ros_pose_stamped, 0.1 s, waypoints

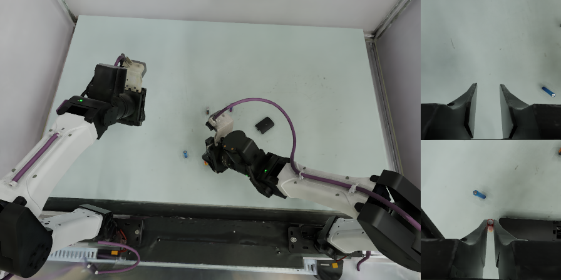R 218 35 73, 47 67 -57, 66 -70 -28, 9. L 313 240 126, 57 -12 -81, -20 -98 0, 33. Camera -27 21 821, 36 1 -93, 5 -100 1
right_pose: {position: {x: 0.2179, y: 0.0354, z: 0.0726}, orientation: {x: -0.847, y: -0.266, z: -0.365, w: 0.282}}
right_gripper: {position: 0.0090}
left_pose: {position: {x: 0.3131, y: 0.2401, z: 0.1265}, orientation: {x: 0.947, y: -0.098, z: 0.304, w: 0.030}}
left_gripper: {position: 0.0333}

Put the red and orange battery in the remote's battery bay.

right_pose: {position: {x: 0.2469, y: -0.0274, z: 0.0639}, orientation: {x: -0.962, y: 0.012, z: -0.202, w: 0.184}}
right_gripper: {position: 0.0000}
left_pose: {position: {x: 0.3127, y: 0.2392, z: 0.1271}, orientation: {x: 0.948, y: -0.100, z: 0.302, w: 0.030}}
left_gripper: {position: 0.0340}
